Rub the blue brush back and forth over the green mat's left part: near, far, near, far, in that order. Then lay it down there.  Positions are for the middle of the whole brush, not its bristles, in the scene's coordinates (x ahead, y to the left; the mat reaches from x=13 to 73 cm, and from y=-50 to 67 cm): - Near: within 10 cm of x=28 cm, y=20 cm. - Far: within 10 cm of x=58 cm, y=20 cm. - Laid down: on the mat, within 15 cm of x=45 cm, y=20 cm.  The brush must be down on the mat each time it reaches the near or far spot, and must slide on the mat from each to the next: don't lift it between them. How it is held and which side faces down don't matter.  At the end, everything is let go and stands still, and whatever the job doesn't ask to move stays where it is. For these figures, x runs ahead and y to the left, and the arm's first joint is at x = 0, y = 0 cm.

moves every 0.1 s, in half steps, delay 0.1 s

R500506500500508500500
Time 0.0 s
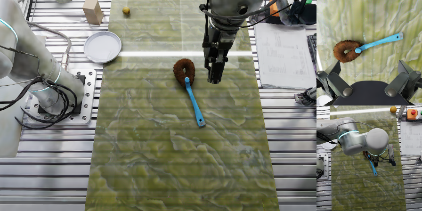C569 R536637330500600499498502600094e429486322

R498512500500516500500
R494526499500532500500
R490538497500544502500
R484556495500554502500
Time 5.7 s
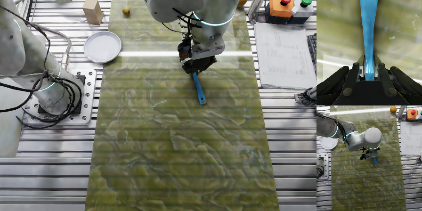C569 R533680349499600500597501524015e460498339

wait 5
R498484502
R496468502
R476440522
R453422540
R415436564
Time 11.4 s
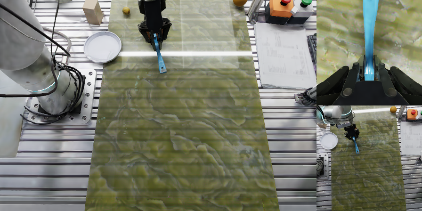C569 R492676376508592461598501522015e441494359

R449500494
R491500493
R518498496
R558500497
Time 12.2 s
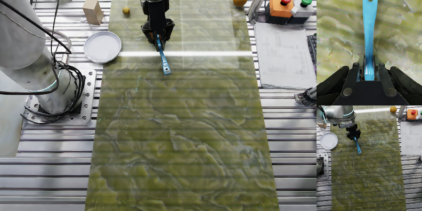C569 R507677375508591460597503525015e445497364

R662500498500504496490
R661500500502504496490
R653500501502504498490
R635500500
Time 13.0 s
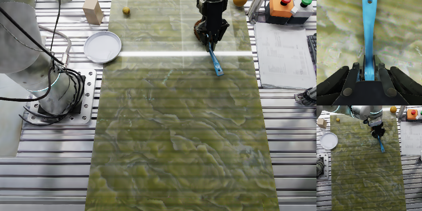C569 R552677375509591460597501524015e462510372

R482500500
R442500499
R418500499
R403500496
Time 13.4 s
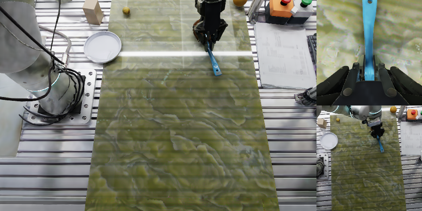C569 R547678376510591461597500523015e461509371

R401500493
R419500493
R441500495
R470500497
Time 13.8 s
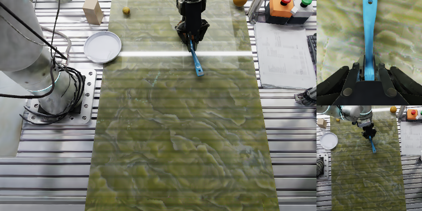C569 R531678375509591460597500523015e454504370

R488500497
R496498498
R496498498
hold
hold
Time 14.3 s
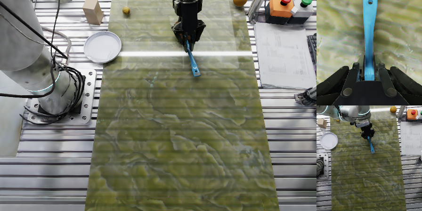C569 R529678375509591460597501524015e453503369

hold
hold
R500498500500500500540
R502498500500500500540
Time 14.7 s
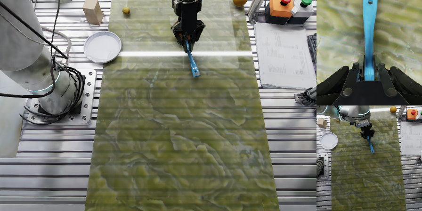C569 R528678375509591460597501524015e453503369

R502496500500500500540
R500494500500502500540
R500488502500502500540
R502484504500500500540
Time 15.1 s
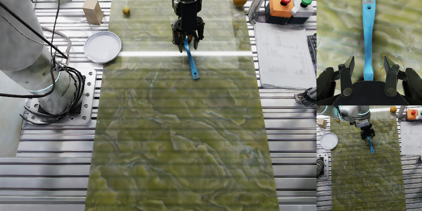C569 R528677374508591460597501523066e452502368

R505460506502500500529
R502438504502500500516
R507410507
R507394507
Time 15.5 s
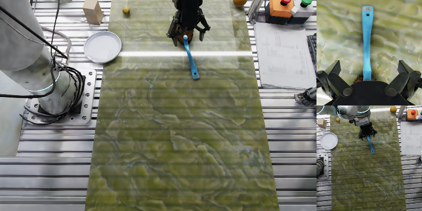C569 R527666373508591459597502523094e448497362

R509400513
R509414515
R505442512
R505460510
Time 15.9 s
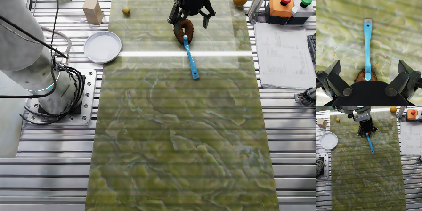C569 R528651374508591460597502523094e442492354

R503480506
R503492506
hold
hold
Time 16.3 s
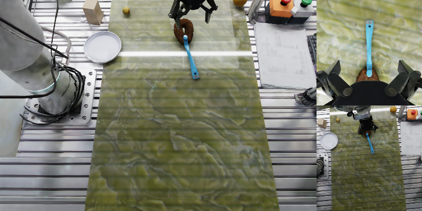C569 R529648375509591460597501523094e440491352

hold
hold
hold
hold
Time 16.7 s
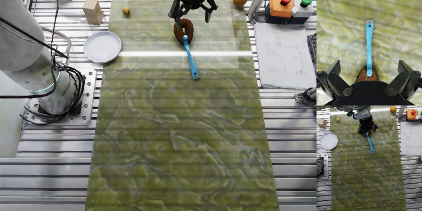C569 R529648375509591460597501523094e440491352

hold
hold
hold
hold
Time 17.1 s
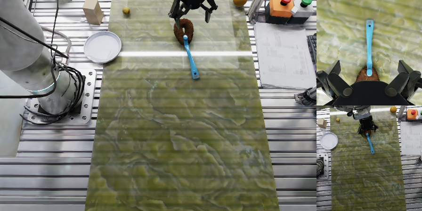C569 R529648375509591460597501523094e440491352

hold
hold
hold
hold
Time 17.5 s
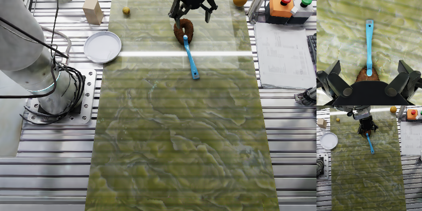C569 R529648375509591460597501523094e440491352

done
